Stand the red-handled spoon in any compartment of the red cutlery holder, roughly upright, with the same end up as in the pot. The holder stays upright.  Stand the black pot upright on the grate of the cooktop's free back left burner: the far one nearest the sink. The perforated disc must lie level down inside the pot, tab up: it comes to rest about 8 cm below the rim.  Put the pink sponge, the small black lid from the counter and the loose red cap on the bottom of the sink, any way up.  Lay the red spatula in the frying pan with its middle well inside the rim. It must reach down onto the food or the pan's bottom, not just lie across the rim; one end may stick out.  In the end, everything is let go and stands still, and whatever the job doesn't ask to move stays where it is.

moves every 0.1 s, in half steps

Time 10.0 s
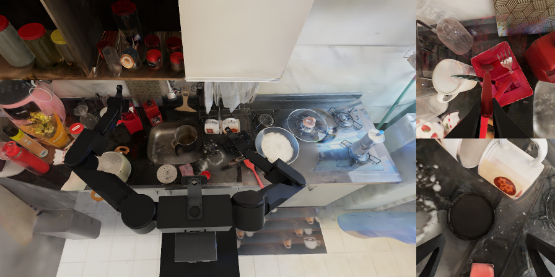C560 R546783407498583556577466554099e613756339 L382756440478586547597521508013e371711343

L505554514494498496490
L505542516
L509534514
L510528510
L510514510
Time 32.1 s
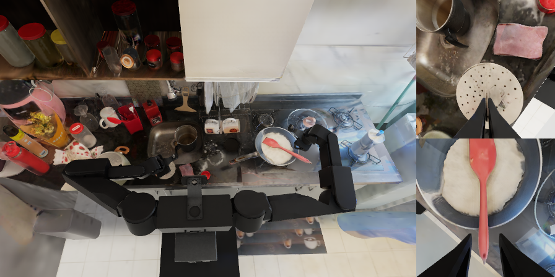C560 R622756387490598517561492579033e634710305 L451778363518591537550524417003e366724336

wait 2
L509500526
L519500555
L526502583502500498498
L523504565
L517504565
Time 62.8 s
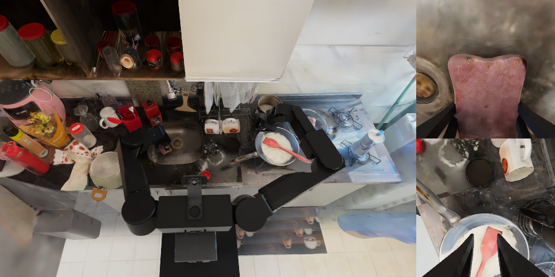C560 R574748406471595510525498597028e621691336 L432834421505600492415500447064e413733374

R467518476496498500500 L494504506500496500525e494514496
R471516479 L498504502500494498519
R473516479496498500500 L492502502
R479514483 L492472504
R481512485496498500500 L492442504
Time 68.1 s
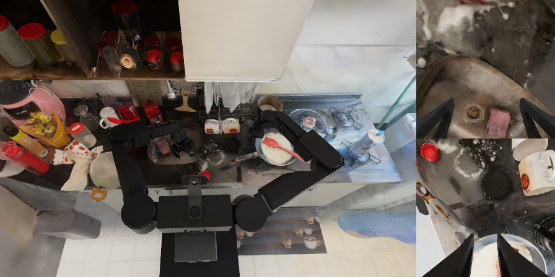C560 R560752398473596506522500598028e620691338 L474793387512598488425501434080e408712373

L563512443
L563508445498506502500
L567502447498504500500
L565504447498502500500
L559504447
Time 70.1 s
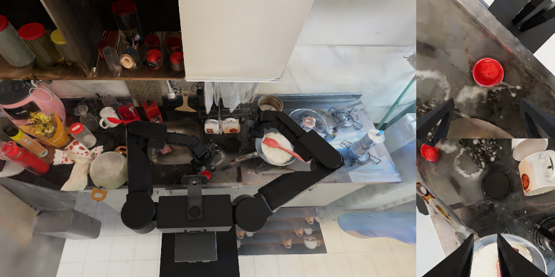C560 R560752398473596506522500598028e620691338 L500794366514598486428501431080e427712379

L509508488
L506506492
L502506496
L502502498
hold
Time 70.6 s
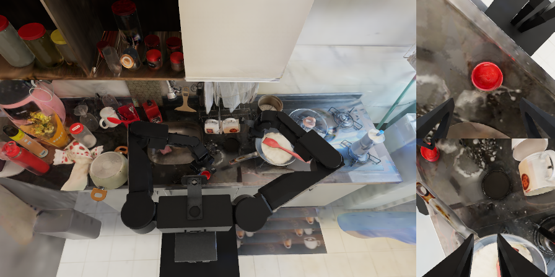C560 R560752398473596506522500598028e620691338 L501794365514598485427500431080e428712379

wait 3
L504530494
L511558486
L507554482
L506544490
L506540510
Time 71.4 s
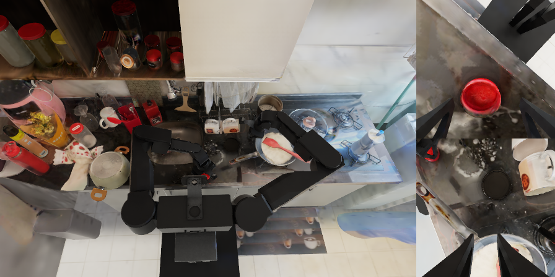C560 R560752398473596506522500598028e620691338 L503805361514598484426500432080e431721379

L506532510
L502528502
L504514508
L501510512
L502506510
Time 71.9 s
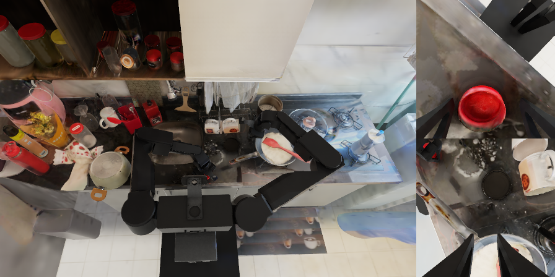C560 R560752398473596506522500598028e620691338 L503809360514598484427499432080e432725379

L500504510
L502502510502498500460
L500502510502498500460
L500502510502498500472
L500502510502500500485
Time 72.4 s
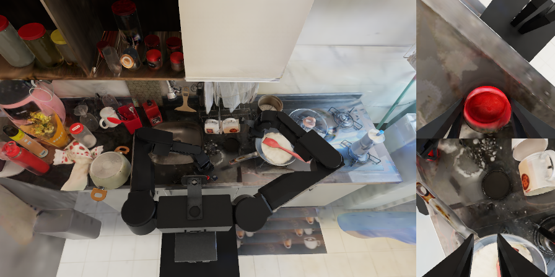C560 R560752398473596506522500598028e620691338 L504809360514598484427499432054e432725379

L500502510502500500485
L500502510502498500485
L500458508
L500412510
L500410508
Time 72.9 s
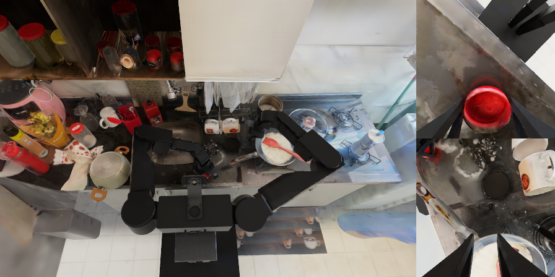C560 R560752398473596506522500598028e620691338 L504802362513598484428498431054e432721380

L502430506506504496490
L496466492
L495478488e486496497
L494484492e486500497
L498486494
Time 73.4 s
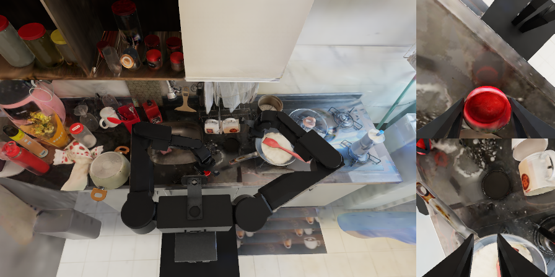C560 R560752398473596506522500598028e620691338 L505796363513598487427500431054e431715380

L494490494
L494490494
L494492494
L494492494
L494494498
L496494498
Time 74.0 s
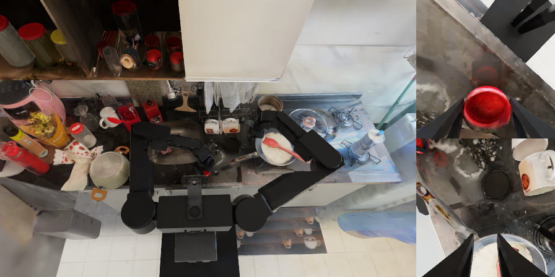C560 R560752398473596506522500598028e620691338 L504795362514598486427500431054e430715379

L498496500
hold
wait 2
L477504519500496500490
L454508538500494500490
L441510553502490500490
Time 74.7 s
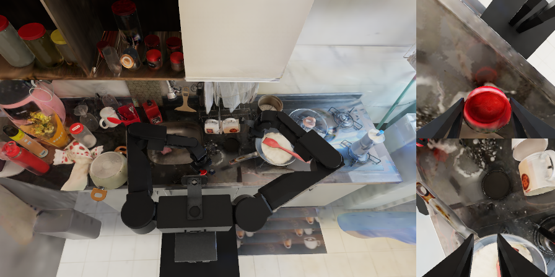C560 R560752398473596506522500598028e620691338 L498795364514598484427499431054e425714378

L445510558502488500490
L447510564502488500490
L447510564504488500490
L445512566504488502490
L445512562502488502490
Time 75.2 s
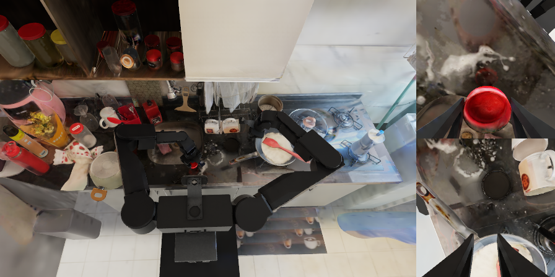C560 R560752398473596506522500598028e620691338 L486796374515598485431500428054e413714375

L447514562504488502490
L443514561502488500490
L441516559500488500490
L441518559502486502490
L443524559502486502490e469528485
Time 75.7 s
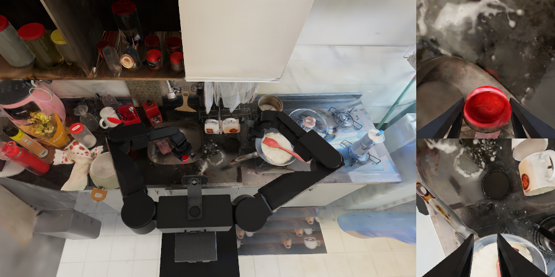C560 R560752398473596506522500598028e620691338 L473798386516598487435500424054e405715371

L443530555502488500490e473536487
L448534552500488500490
L446544546500490502490
L454552546502492502490
L456558534498490502490
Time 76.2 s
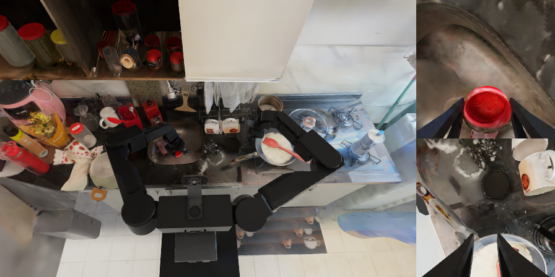C560 R560752398473596506522500598028e620691338 L461807397517598488438502422054e400724369

L459564530498492502490
L461566530500494502490
L467566522498494502490e516520505
R492512502500502500500 L475572517e524522509
R486526501500504498500 L473580513500498506490
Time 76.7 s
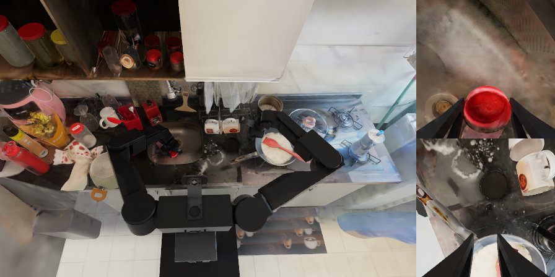C560 R560752399473596508524499597028e619691338 L452821402518598489440502420054e401730368

R486524495 L496560506
R474542491496502498500 L502554496
R464558496498508498500 L506548504
R459572488494506496500 L502542506
R461566486494504496500e486530535 L502536500
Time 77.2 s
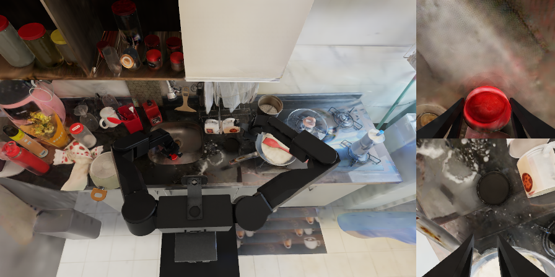C560 R555764400476597510533499594028e618694343 L451831402519598488441501420054e404735369

R464556490496504498500e487530531 L502522502
R464550492496504500500 L504516504
R466540496498502498500 L504512502500502504517
R468540495498502498500 L504512502500502504517
R472540493 L504510500500502504514
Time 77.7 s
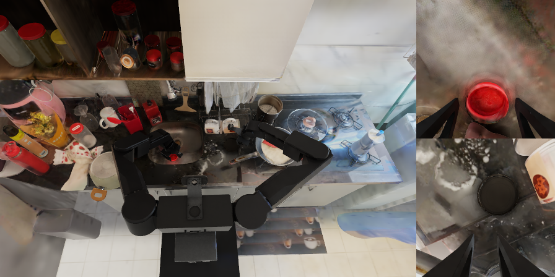C560 R549775400478597510539499592028e615699349 L451833402518598488441501419068e405736369

R474536493498500498500 L504510502
R478530493498502498500 L504478500
R480526491 L500444500
R484524491498500500500 L504420500
R484524493e493520512 L503404512506502494500
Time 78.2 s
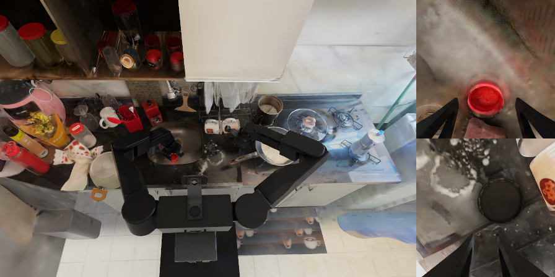C560 R546780400479597511542499591028e612701352 L453828401515598486440498420069e405734370

R484522491496500498500 L495406512504500496500
R482520493 L496414504
R480510497 L494414504504498496500
R484514497500500500500 L488412501504496496500
R486516497 L478414501e471430487
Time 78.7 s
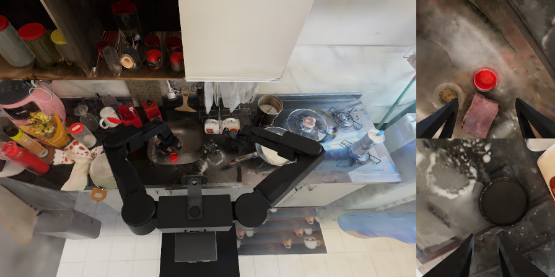C560 R545785400482598510545499590028e611704354 L451807402517598487442499419069e398722367

R484514495498500500500 L468420501502494498500e469428483
R484514493 L452426496502492500500
R484514493 L444436491500488498500
R486514493 L437446485500486500500
R486512495500498500500 L436448489502486500500e456446460
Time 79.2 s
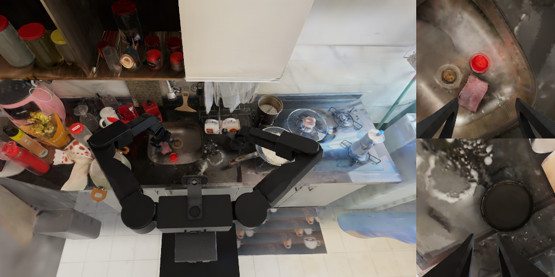C560 R543787400482598510546499589028e610705356 L441792401519598489450500413069e389710361

R488512495 L437450485500484498500e458446458
R486512493498500500500 L431450487500484500500
R486512493 L433452487500484498500
R486510493 L441456485500484496500
R488508493 L458470490502490498500
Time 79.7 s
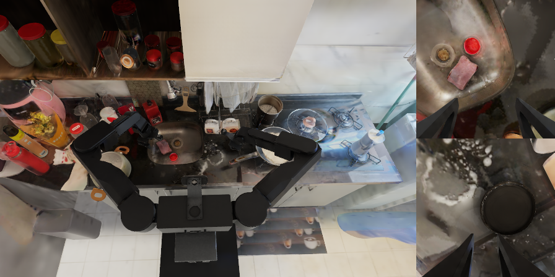C560 R542789400482598510547499588028e609706357 L426783399522597492463501407069e381701353

R490506496 L468474489500492498500e483470475
R490506496 L473474487498494498500e489468477
R490506496 L467470488500494500500
R490506496 L470476493502492498500
R490506496 L478482491500494498500
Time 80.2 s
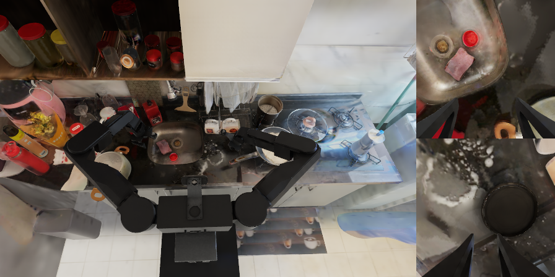C560 R541790400482598510547500589028e608706358 L420779398522597493467500405069e378697349

R492506498 L480484491
R494504498 L484482493500496498500
R494504498 L482482495502494498500e491480484
R496504498 L482480495502494498500e491480482
R496504498 L480482495
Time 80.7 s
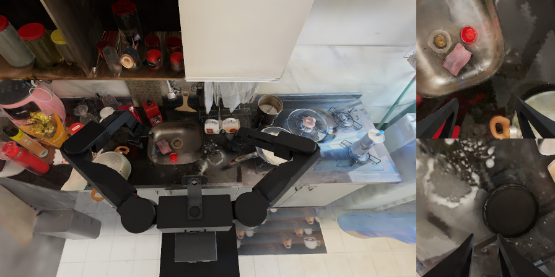C560 R541790400482598510546500589028e608707358 L417776397522597493470500405069e377695347

R496502498 L490488494
L494490496
L496490496
L496490498
L494490498
L494490498
L496494498
